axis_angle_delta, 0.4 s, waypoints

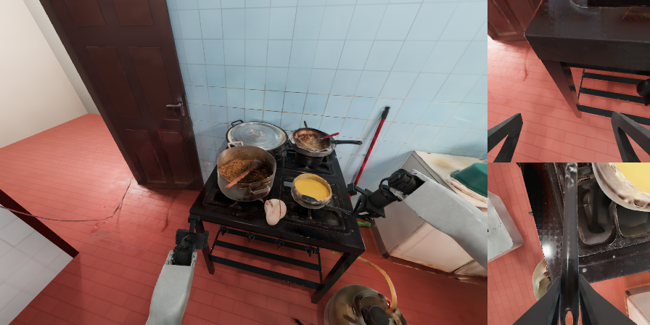R 582 -390 147, 12 30 -95, 90 -44 -2, 18. L 589 293 -16, 78 9 -62, -1 -99 -15, 90. Base. Camera 156 58 731, 79 1 -61, 1 -100 0

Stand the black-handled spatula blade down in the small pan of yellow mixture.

right position: 8.8 -2.5 2.0; rotation: -0.89 0.43 -0.13 14.1; gripper: 0.0
left rotation: 0.12 -0.20 0.97 0.1; gripper: 8.9
base: 0.0 0.0 0.0
